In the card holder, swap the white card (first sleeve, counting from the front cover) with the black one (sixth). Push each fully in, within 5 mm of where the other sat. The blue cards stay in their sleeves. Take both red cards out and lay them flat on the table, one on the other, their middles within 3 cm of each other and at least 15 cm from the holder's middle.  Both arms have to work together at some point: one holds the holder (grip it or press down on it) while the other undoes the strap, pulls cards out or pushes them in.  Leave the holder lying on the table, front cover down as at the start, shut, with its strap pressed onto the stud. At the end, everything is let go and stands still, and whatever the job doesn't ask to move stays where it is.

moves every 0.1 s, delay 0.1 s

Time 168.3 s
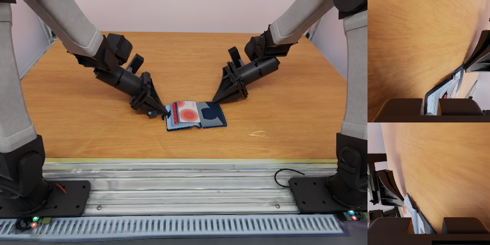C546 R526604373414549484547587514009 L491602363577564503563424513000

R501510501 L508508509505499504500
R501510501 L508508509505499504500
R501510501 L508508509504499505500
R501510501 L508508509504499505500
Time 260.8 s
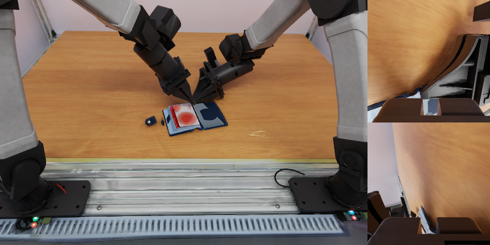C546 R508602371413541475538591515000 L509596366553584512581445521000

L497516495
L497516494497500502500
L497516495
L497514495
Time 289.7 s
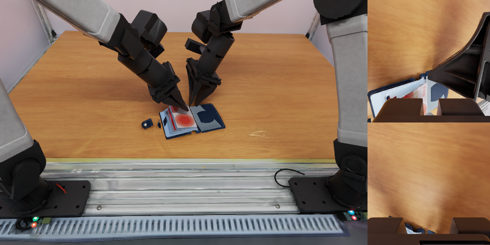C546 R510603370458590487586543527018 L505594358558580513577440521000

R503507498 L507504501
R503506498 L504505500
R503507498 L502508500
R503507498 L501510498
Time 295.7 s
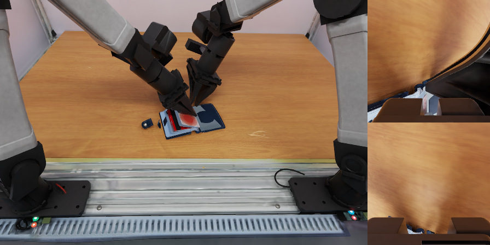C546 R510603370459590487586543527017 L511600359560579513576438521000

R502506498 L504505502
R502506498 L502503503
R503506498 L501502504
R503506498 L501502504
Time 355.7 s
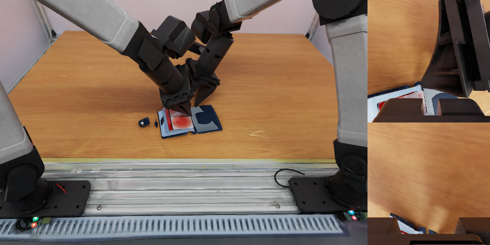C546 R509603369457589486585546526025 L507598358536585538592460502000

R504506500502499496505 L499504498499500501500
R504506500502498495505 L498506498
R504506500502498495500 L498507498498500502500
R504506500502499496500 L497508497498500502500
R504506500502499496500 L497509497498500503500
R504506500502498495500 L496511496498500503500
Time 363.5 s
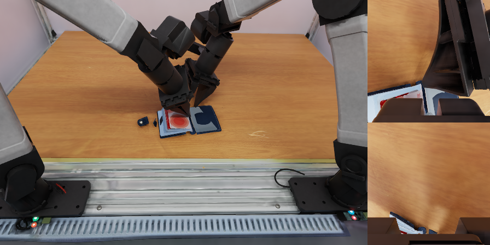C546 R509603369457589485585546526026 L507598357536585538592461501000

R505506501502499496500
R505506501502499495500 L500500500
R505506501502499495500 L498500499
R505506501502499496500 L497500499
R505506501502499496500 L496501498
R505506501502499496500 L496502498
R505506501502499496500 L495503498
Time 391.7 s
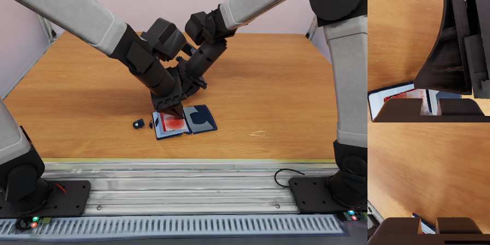C546 R497600367439577483574563522000 L502598356534586538592461505000

R506512496499500496500 L499511496498501503500
R506512495498500495500 L500512497498501503500
R506512495498500495500 L500512498498500503500
R506512495499500496500 L501512497498501503500
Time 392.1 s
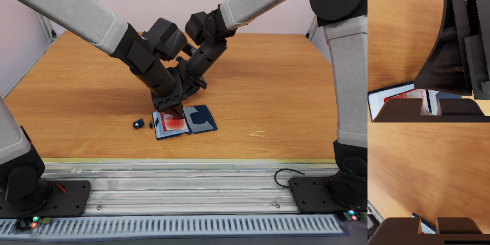C546 R497600367439577483574563522000 L502599356534586538592461505000

R505512496499500496500 L501512497498501503500
R506512495499500495500 L501512497498500503500
R506512495499500495500 L501512497
R506512495499500496500 L501512497
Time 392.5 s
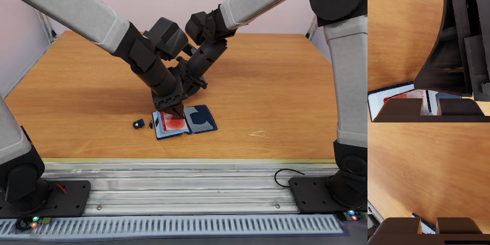C546 R497600367439577483574563522000 L502599356533587537592462506000

R506512495499500496500 L501512497
R506512495499500495500 L501512497
R506512495499500495500 L501512497
R506512495499500495500 L500512497
R506512495499500496500 L500512497
R506512495499500496500 L500512497
R506512495499500495500 L500512497
R506512495499500495500 L500512497
R506512495499501495500 L500512497
R505512495499500495500 L500512497
R506512495499500495500 L500512497
R506512495499501496500 L501512497
R505512495499501496500 L502512497
R506512495498501495500 L503512498
R506512495498501495500 L504512498
R505512495499500495500 L505512498
R505512495499500496500 L505512498
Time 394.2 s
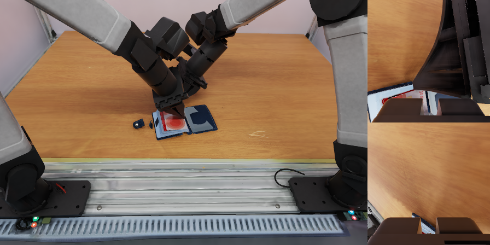C546 R497600367439577483574563522000 L503599356533587537592462506000

R505512495499500496500 L504512498
R505512495499500495500 L503512497
R505512495499500495500 L503512497
R505512495499500496500 L502512497
R505512495499500496500 L502512497
R505512495499500495500 L502512497
R505512495499500495500 L502512497
R505512495499501496500 L502512497
R505512495499501496500 L502512497
R505512495499500495500 L502512497
R505512495499500495500 L502512497
R505512495499500496500 L502512497
R505512495499500496500 L502512497
R505512495499500495500 L502512497
R505512495499500495500 L502512497
R505512495499500496500 L501509497
R505512495499500496500 L501506498
R505512495499500495500 L500502499
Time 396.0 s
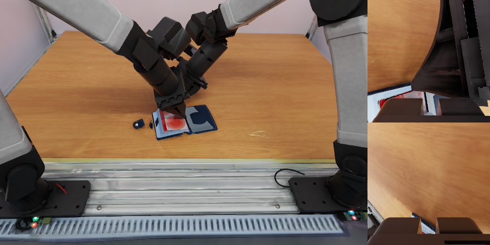C546 R497600367439577482574563522000 L503599356533587536592462506000

R505512495499500495500 L500500500
R505512495499500496500 L500497500
R505512495499500495500 L500494500
R505512495499500495500 L501491500
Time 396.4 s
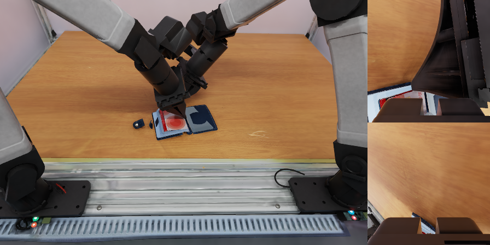C546 R497600367439577482574564522000 L503599356532588535593464507000

R505512495499501495500 L502489501
R505512495499501496500 L497485499504502494500
R505512495499500495500 L492480497506503489500
R505512495499500495500 L487475494508505486500
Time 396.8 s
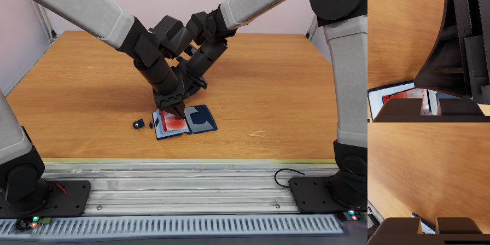C546 R497600367439577482574564522000 L502598355532588535593464507000

R505512496499501495500 L485472494508506485500
R505512496499501495500 L495474500510512489500
R505512496499501495500 L504477503511519494500
R505512496499501495500 L508482504513524498500
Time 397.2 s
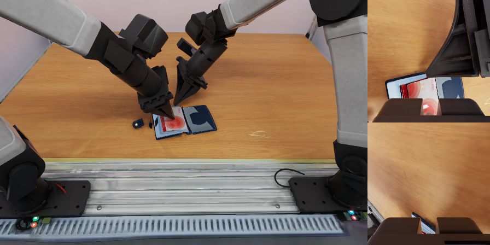C546 R497600367439577482574564522000 L496595352540584536590456501000

R505512496499501495500 L508482505514526500500
R505512496499501495500 L509482508514527501500
R505512496499501495500 L510481510515527501500
R505512496499501495500 L511481512515528501500
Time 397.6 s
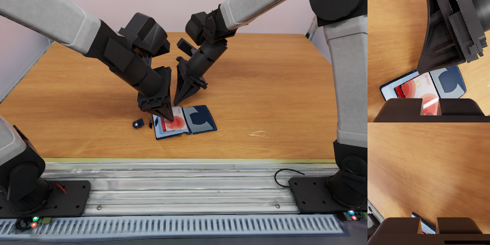C546 R497600367439577482574564522000 L496595350544584531589461477000

R505512496499501495500 L510481511515528501500
R505512496499501495500 L510482512515528501500
R505512496499501495500 L510482512516527501500
R505512496499501495500 L511482513516527500500
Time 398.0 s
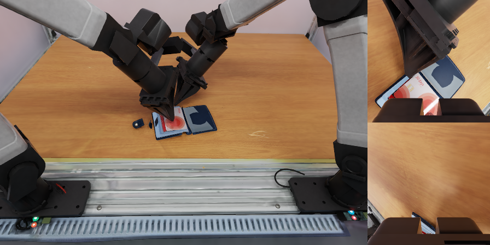C546 R497600367439577482574564522000 L496595349547585525582469452000

R505512496499501495500 L511482512516527501500
R505512496499501495500 L511482512515528501500
R505512496499501495500 L512482512515528501500
R505512496499501495500 L513482512516528500500
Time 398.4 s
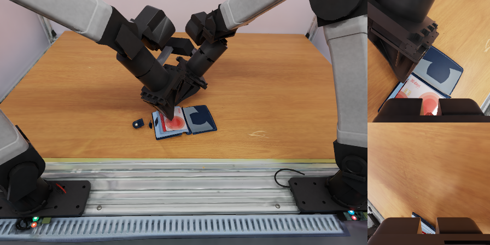C546 R497600367439577482574564522000 L496595349547586520569479431000

R505512496499501495500 L513483512516528500500
R505512496499501495500 L513483511515528500500
R505512496499501495500 L514483510515529500500
R505512496499501495500 L515483511516529500500
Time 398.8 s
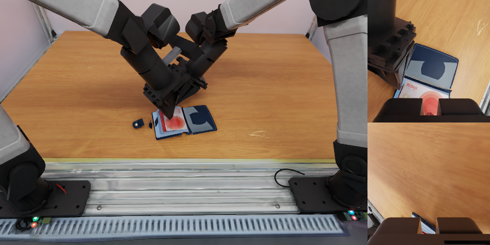C546 R497600367439577482574564522000 L495595349546588515551488415000

R505512496499501495500 L515483511516529500500
R505512496499501495500 L519488512513521498500
R505512496499501495500 L522493513510514496500
R505512496499501495500 L522494512508508495500
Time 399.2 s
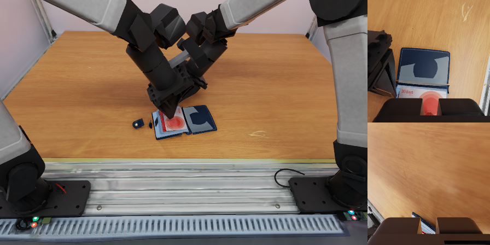C546 R497600367439577482574564522000 L496596349544589511530497405000

R505512496499501495500 L522492512507505494500
R505512496499501495500 L522490512507504493500
R505512496499501495500 L521490512506503493500
R505512496499501495500 L521492512506503494500
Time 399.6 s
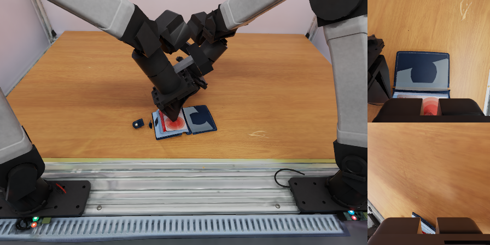C546 R497600367439577482574564522000 L497598349544589510527498404000

R505512496499501495500 L520493511505503494500
R505512496499501495500 L520495510505503494500
R506512496499501495500 L518497509505503495500
R505512496499501495500 L517497509505503495500
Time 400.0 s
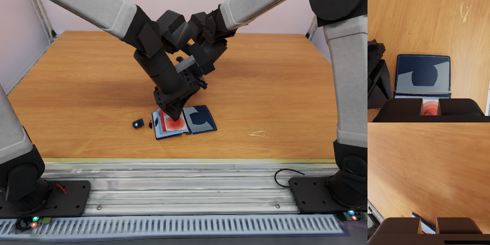C546 R497600367439577482574564522000 L499598350545588511527498404000

R505512496499501495500 L515497508504502496500
R505512496499501495500 L515497507504502496500
R505512496499501495500 L515497507504502496500
R505512496499501495500 L515497507504502496500
R505511496499501496500 L515497507504502496500
R505512496499501496500 L515497507504502496500
R505512496499500495500 L514497507504502496500
R505512496499500495500 L514497507504502496500
R505511496499501496500 L514496507504502496500
R505511496499501496500 L514497507504502496500
R505511496499500496500 L514497507504502496500
R505512496499500495500 L514497507504502496500
R505511496499501496500 L514497507504502496500
R505511496499501496500 L514497506504502496500
R505511496499500496500 L510497505504502496500
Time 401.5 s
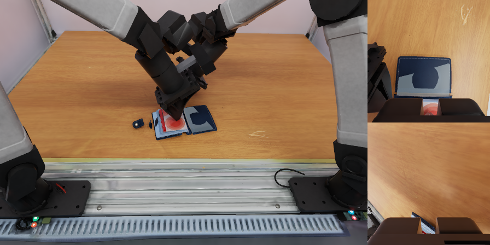C546 R497600367439577482574564522000 L500598350546588512527499404000

R505512496499500496500 L507497503504502496500
R505512496499500496500 L503497501504502496500
R505511496499500496500 L499498499503502497500
R505512496499501496500 L499495499503502497500
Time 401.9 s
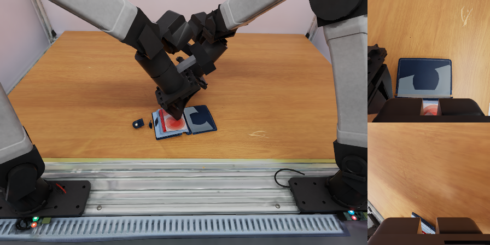C546 R497600367439577482574564522000 L500598351547587513526500404000

R505512496499501496500 L499492499502502498500
R505512496499500495500 L500489499502502498500
R505512496499501495500 L500487499502502498500
R505512496499501495500 L504487501502502497500
